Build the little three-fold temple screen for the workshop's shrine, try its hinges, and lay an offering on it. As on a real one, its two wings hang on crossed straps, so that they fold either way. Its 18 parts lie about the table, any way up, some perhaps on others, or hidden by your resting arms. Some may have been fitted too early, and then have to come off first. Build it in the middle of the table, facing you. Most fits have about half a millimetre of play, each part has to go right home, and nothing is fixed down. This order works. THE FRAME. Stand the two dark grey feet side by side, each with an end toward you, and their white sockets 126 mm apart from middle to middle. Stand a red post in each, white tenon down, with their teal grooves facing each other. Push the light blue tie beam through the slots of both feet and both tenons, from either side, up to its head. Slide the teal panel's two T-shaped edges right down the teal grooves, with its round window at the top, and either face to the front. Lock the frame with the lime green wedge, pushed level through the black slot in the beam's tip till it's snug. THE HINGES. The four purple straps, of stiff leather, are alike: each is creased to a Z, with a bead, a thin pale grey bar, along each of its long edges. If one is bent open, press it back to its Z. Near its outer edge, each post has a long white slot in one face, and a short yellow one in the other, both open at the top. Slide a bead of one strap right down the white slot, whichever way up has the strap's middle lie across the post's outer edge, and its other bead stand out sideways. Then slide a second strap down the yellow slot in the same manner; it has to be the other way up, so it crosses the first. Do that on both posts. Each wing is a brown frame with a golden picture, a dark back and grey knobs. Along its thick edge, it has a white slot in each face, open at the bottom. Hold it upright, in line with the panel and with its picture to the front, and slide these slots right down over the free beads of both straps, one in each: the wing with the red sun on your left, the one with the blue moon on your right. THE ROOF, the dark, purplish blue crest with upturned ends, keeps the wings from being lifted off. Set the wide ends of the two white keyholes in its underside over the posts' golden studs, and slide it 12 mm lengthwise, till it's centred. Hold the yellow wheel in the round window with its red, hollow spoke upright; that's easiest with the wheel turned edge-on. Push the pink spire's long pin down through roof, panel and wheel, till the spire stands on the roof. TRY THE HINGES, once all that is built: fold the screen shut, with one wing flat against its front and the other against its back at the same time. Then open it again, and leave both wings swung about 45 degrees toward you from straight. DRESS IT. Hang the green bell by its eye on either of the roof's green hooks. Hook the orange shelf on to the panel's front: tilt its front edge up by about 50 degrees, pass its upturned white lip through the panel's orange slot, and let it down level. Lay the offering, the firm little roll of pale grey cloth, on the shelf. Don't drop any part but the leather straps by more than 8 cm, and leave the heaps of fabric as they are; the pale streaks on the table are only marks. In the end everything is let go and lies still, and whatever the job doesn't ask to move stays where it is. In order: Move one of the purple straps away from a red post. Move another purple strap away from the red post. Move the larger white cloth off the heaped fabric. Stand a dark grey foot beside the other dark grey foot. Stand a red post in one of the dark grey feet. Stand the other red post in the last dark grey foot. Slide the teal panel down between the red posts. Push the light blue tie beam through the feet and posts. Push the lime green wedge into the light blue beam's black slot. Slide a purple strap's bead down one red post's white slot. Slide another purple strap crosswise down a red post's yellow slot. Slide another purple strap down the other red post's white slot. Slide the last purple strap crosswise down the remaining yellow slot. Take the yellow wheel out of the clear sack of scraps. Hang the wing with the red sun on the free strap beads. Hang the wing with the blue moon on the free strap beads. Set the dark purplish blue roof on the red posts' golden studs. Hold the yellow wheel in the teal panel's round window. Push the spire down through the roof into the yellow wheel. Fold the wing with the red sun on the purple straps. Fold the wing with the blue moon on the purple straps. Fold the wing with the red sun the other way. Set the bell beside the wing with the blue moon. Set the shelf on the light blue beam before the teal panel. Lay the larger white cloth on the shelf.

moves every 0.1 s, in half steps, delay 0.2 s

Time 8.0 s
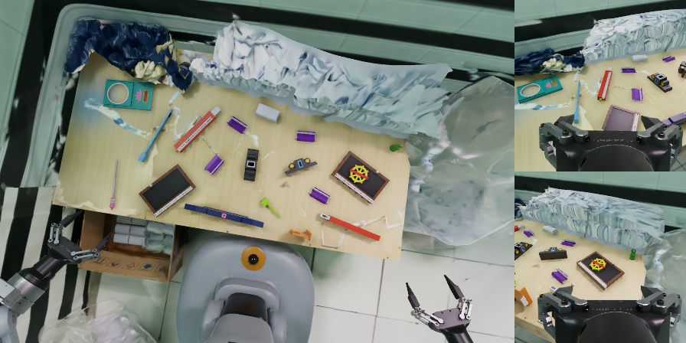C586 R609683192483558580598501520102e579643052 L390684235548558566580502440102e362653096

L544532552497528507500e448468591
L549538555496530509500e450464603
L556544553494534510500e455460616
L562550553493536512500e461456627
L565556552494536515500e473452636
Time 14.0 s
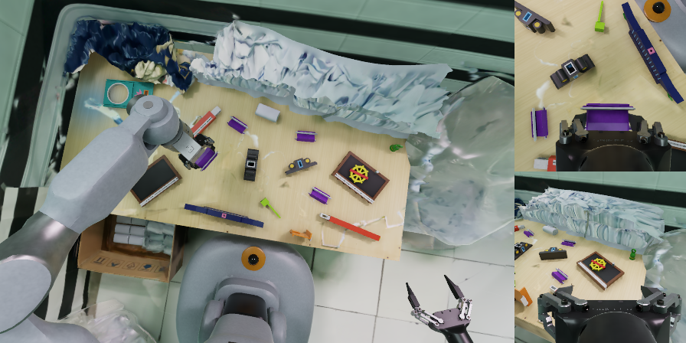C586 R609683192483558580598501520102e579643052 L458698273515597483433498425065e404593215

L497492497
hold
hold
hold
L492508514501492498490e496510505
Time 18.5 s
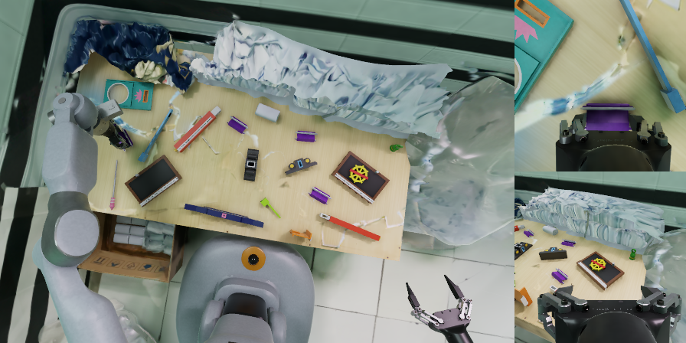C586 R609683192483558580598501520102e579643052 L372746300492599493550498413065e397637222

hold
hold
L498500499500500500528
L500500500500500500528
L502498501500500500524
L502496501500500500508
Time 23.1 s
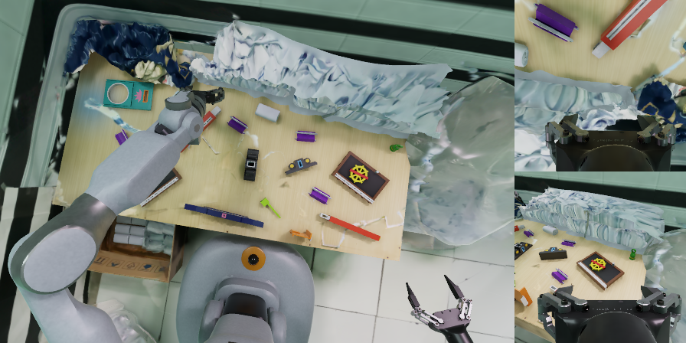C586 R609683192483558580598501520102e579643052 L461718332508582557402497518092e413609224

L560584406478544506500e510524508
L542568418480534507500e509520506
L526550435485524505500e507516505
L518528460492514503500e503508503
L507512483497506501500e502504501
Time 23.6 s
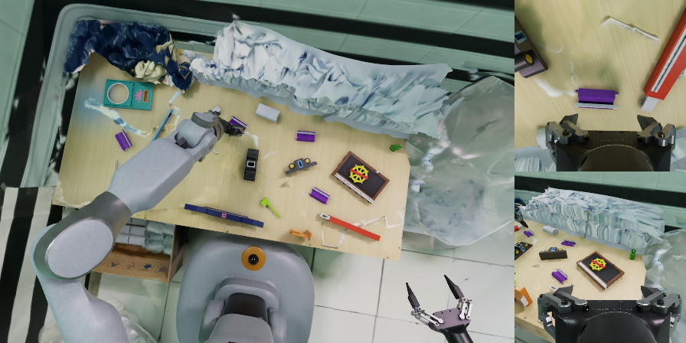C586 R609683192483558580598501520102e579643052 L476737311521591537415498553092e415614226

L504502495
hold
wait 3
L503506503
L504514506
L506522507
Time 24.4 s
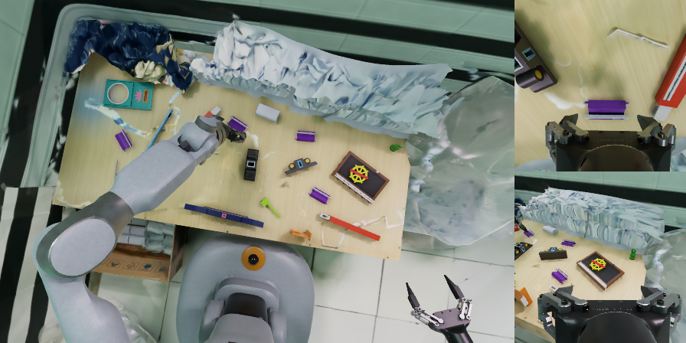C586 R609683192483558580598501520102e579643052 L476739309522591535417499556092e415616226

L506524507
L506520507
L502512505
L502510505
L503510503
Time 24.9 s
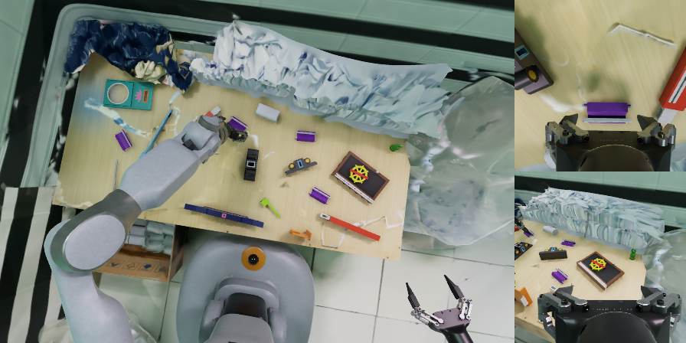C586 R609683192483558580598501520102e579643052 L477743310522591535417499556092e418619227

L506512502e516504502
L505510504e516504502
L500510504
L500510504
L502508501
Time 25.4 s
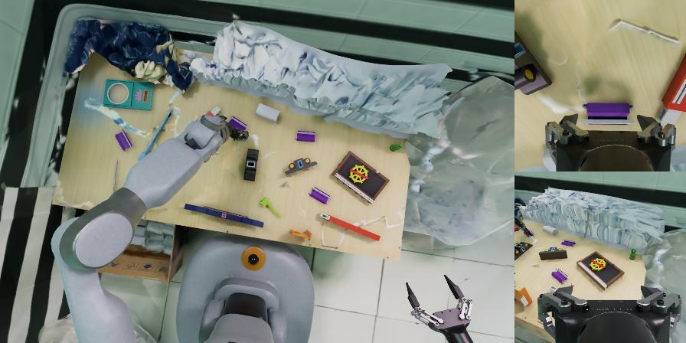C586 R609683192483558580598501520102e579643052 L478745312522591535417499556092e420620228

L503504499500500500460
L502502501500500500460
L502502501500500500460
L503502499500500500460
L501502498499500502460
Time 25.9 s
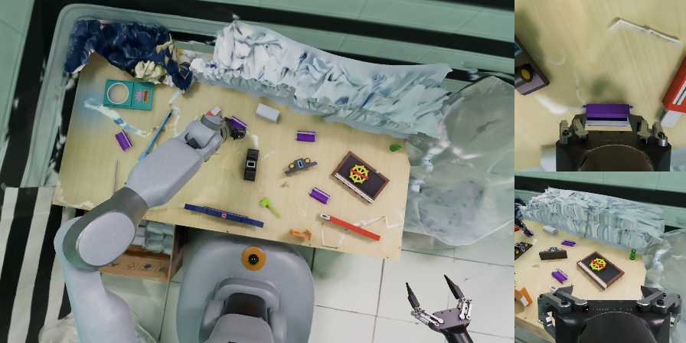C586 R609683192483558580598501520102e579643052 L478746312522591535417499555065e420621228

L501502498499500502460
hold
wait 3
L496484500e497484497
L484436502500502500490e494442489
L470374505e487392473
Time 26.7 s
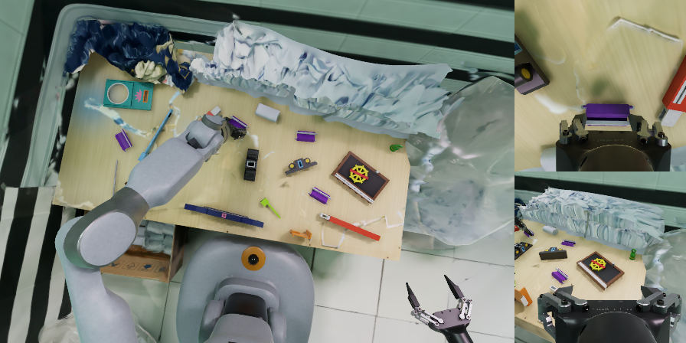C586 R609683192483558580598501520102e579643052 L478746311521591534417498555065e420616227

L450330506504502502490e479360455
L439330495e476360443
L441358485504498502490e479384440
L457408485503496499490e484424455
L481462492e493468480
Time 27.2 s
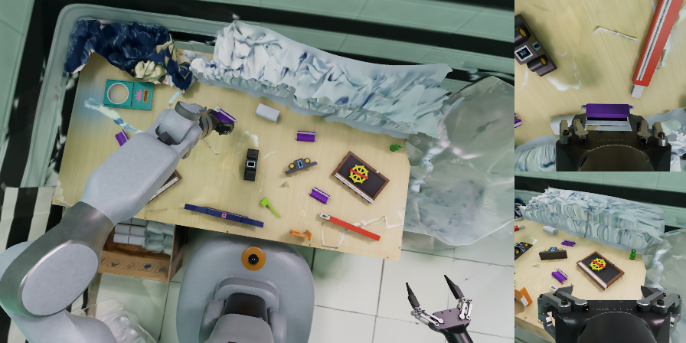C586 R609683192483558580598501520102e579643052 L467711309521591535417498556065e417594219

L494492498
hold
L501496503
L500494504
L500494504
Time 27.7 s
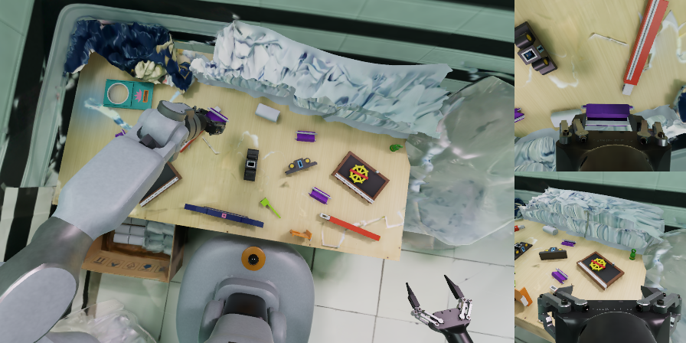C586 R609683192483558580598501520102e579643052 L465707308522591535417498556065e415587215

L501496503
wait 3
L481500499499492497490e482502497
L438504492495474487490e432510485
L394512479489456474490e382522471
L379522464485448468490e360532456
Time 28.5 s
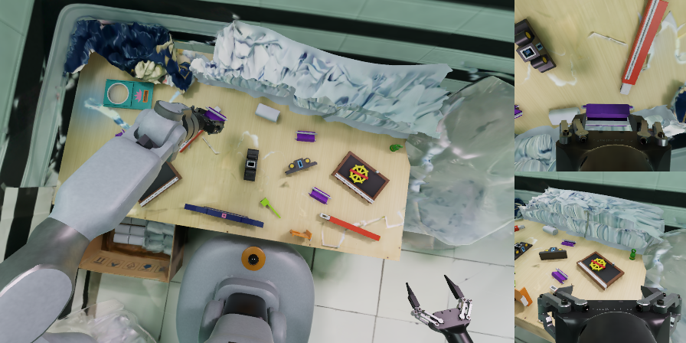C586 R609683192483558580598501520102e579643052 L459706308522591536412502548065e409588213

L398524454486454471490e373536451
L443516464491470479490e418528462
L486504481495490491490e468512483
L506496496
L506496500
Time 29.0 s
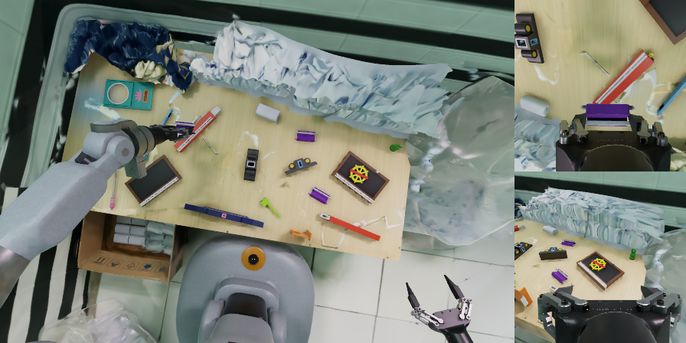C586 R609683192483558580598501520102e579643052 L438711300528589536404524516065e385594205

hold
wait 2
L494502509503496499490e497504501
L474504533506484500490e495510502
L443510561511468500490e493522508
L408514583513452499490e492530510
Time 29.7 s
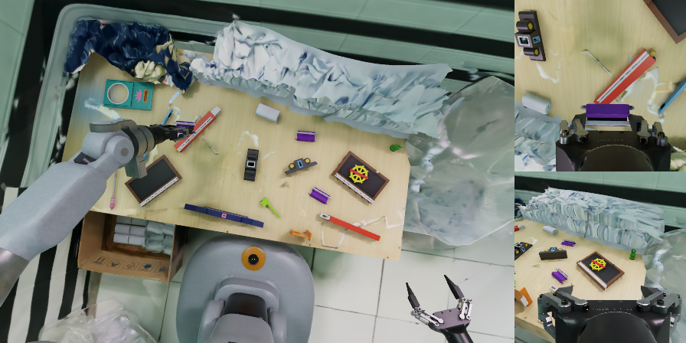C586 R609683192483558580598501520102e579643052 L436710303527588539404524512065e384596205

L365522588513436501490e489538511
L326530576511424505490e485546511
L298542545507412505490e483550510
L279554503500404504490e484552508
L277564454493400506490e483554506
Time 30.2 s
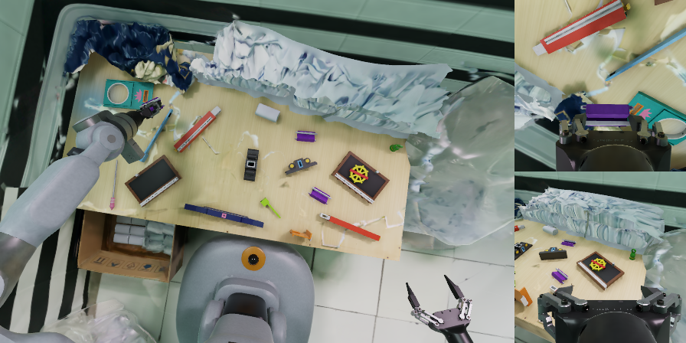C586 R609683192483558580598501520102e579643052 L400716322493583555414523455065e381605207

L291570408486400503490e483552504
L326572375481402499490e484550502
L362566357479408498490e486546498
L407560358481420494490e486540497
L441548374483434495490e489532495
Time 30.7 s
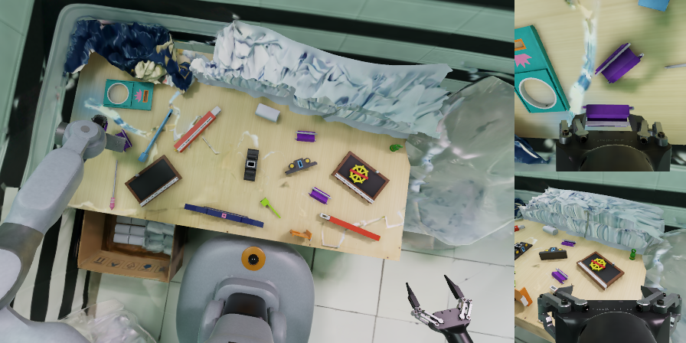C586 R609683192483558580598501520102e579643052 L352734297456588516484510402065e378617208

L468532403484450496490e491524496
L488518445491470496490e494514498
L494506483499488497490e496504498
L495502496
L496500498
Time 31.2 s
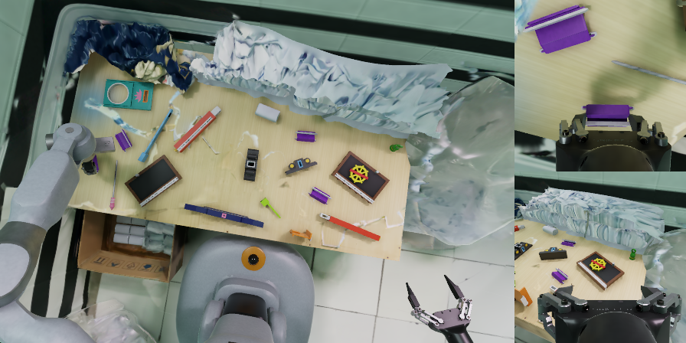C586 R609683192483558580598501520102e579643052 L344741277458590490523499403065e376623208

hold
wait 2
L498500499498500504490
L500502500498500506490
L503510499
L499516497
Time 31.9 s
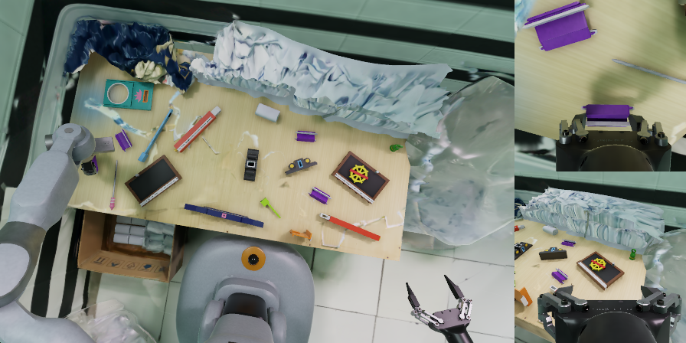C586 R609683192483558580598501520102e579643052 L344741277457590490523500403065e376623208

L496512498
L499508502
L501508503
L502512501
L502510501
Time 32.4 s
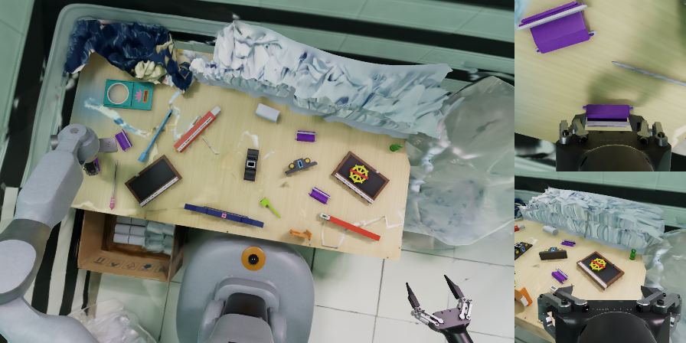C586 R609683192483558580598501520102e579643052 L344744276456589489523499403065e377625209

L502508501
L501506503
L502506501
L502504501
hold
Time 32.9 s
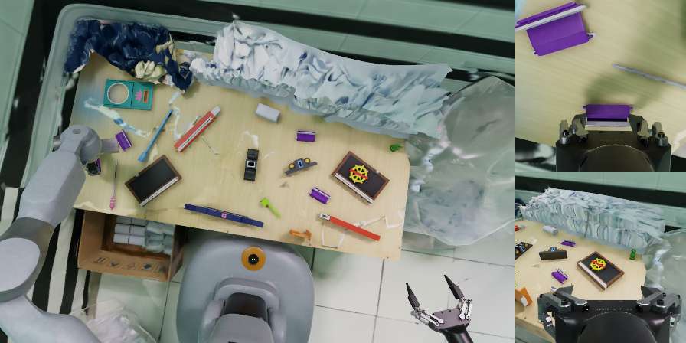C586 R609683192483558580598501520102e579643052 L344746276456589489523499403065e378626210

hold
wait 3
L500500500500500500528
L500500500500500500528
L500498500500500500524
L502496501500500500507
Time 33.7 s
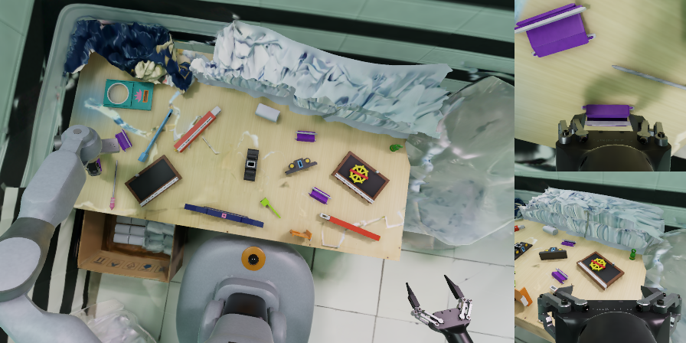C586 R609683192483558580598501520102e579643052 L344746276456589489523499403085e378625210

L516468504
L530438506
L522454509
L506486502
L496502494
